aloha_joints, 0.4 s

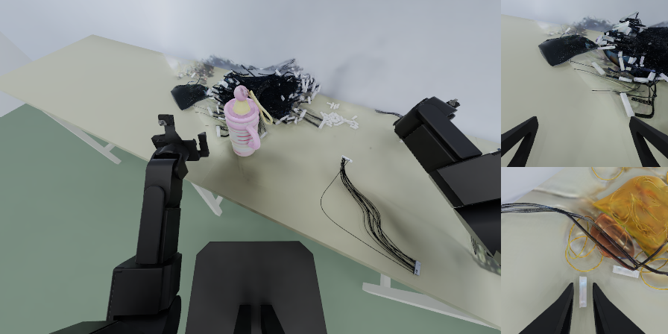R joints -34 41 28 -74 -42 -72 67, 584 -526 14, 23 -45 -86, -89 -45 0, 20. L joints -2 -4 0 112 6 1 -40, 558 218 61, 94 -1 -34, -1 -100 3, 99. Torso joints 115. Base. Camera 218 24 447, 50 0 -86, -1 -100 0
[-0.032, -0.069, 0.009, 1.960, 0.096, 0.024, -0.703, 0.99, -0.587, 0.723, 0.494, -1.288, -0.725, -1.257, 1.169, 0.20, 0.115, 0.000, 0.000, 0.000]

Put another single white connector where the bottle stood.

[-0.032, -0.069, 0.009, 1.960, 0.096, 0.024, -0.703, 0.99, -0.583, 0.722, 0.489, -1.286, -0.725, -1.258, 1.163, 0.16, 0.115, 0.000, 0.000, 0.000]
